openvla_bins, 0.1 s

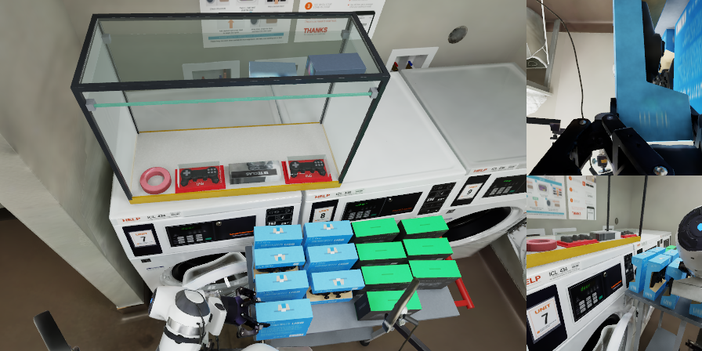R 7 420 994, 84 29 46, -8 -76 64, 56. Camera 1028, 7 -58 -81

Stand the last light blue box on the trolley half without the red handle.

128 129 128 127 128 129 46
